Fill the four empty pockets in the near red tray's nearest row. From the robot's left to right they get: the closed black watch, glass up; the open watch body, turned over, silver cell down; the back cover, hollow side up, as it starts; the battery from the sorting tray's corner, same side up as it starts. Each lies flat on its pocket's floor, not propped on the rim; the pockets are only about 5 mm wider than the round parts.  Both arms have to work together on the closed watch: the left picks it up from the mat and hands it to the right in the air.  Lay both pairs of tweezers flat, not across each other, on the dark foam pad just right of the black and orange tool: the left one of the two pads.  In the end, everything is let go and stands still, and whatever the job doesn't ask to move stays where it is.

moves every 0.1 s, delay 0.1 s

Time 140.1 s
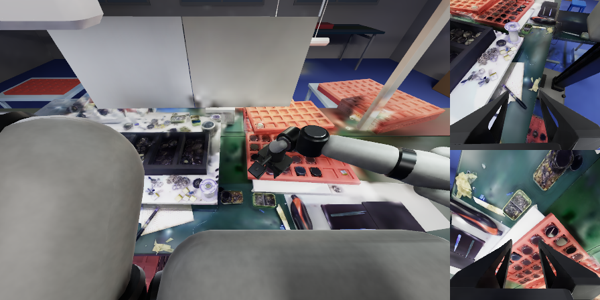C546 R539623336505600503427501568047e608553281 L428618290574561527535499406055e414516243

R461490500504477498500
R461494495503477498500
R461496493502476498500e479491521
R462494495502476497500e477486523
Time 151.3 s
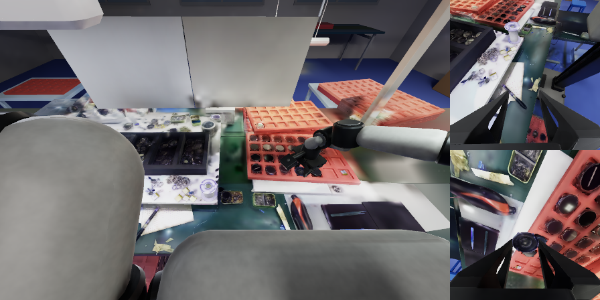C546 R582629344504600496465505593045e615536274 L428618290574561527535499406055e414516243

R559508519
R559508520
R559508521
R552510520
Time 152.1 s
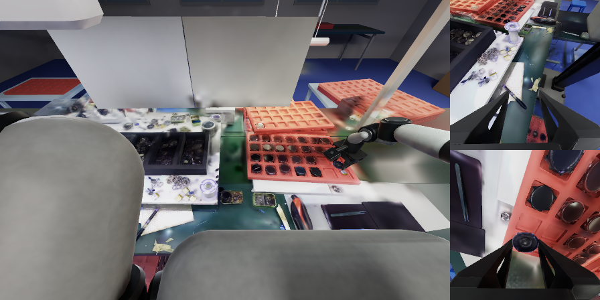C546 R625640356505600495468507594045e612547280 L428618290574561527535499406055e414516243

R492512504
R495502504
R498497505
R498496505
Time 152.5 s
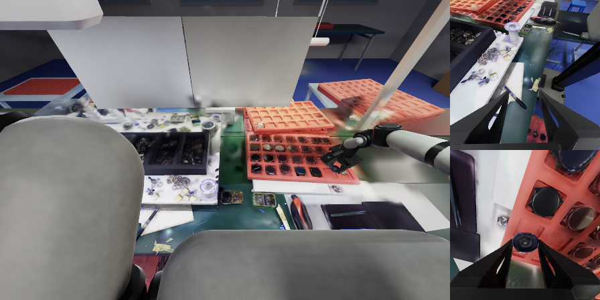C546 R624642356504600494467507594045e610550281 L428618290574561527535499406055e414516243

R497496504
R497496504
R497496504
R497496504
R498497503
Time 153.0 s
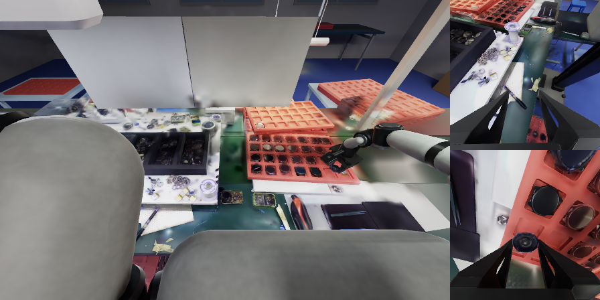C546 R624642357504600495467506594045e610550282 L428618290574561527535499406055e414516243

R498498502
R499498501
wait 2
R500501500
R500504501
R498509502
R497513502
R497517498500500501500
R497517497
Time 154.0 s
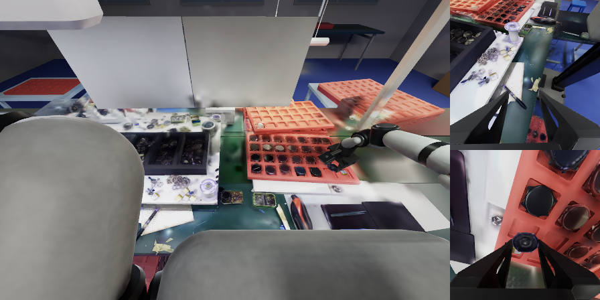C546 R623646358503600497466504594045e608553283 L428618290574561527535499406055e414516243

R500514497
R500511498
R499508498
R499506497
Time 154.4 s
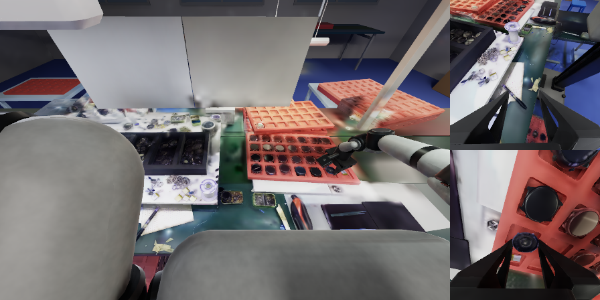C546 R622649358503600497466504594045e607555284 L428618290574561527535499406055e414516243

R501503497
R501502498
R501502498
R500502498
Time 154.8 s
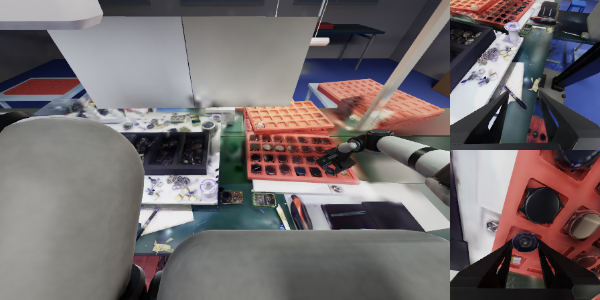C546 R623650358503600497466504594045e607555284 L428618290574561527535499406055e414516243

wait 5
R501499499
hold
R501500499
hold
R501500499
hold
R501499499
R501499499
hold
hold
hold
R501499500
R502499500
R501499499
R501499499
R502499499
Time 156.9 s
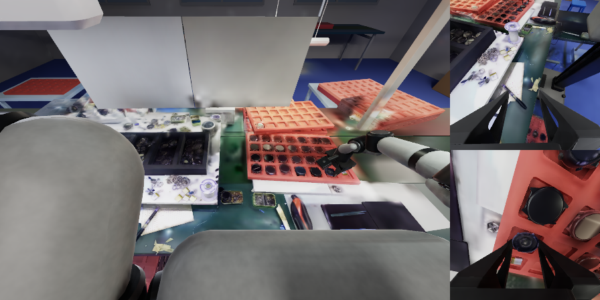C546 R623650357503600496467504594045e607556284 L428618290574561527535499406055e414516243

R501500500
hold
hold
hold
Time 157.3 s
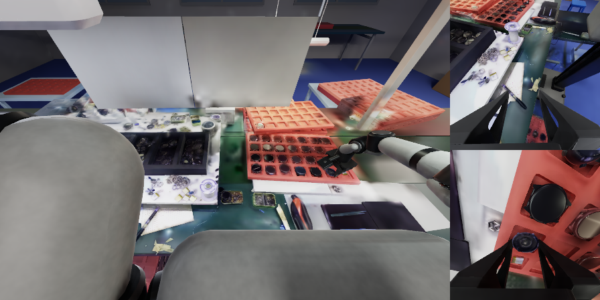C546 R624650357503600496467505594045e607555284 L428618290574561527535499406055e414516243

hold
R500499500500502500500
R500499500500504499500
R500499499500510499500
R501499499500514499500
R502499499499516499500
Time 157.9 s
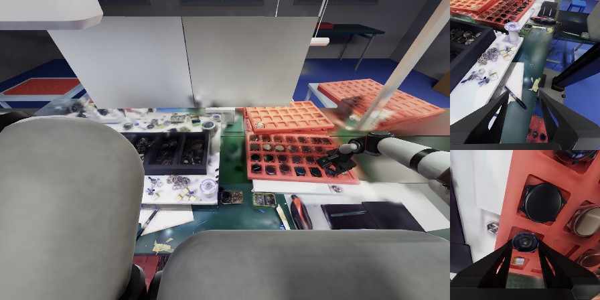C546 R623650358502600498477503597045e608555283 L428618290574561527535499406055e414516243

R502500497498516498500
R500500497499512499500
R500499498499508499500
R503498498499505499500
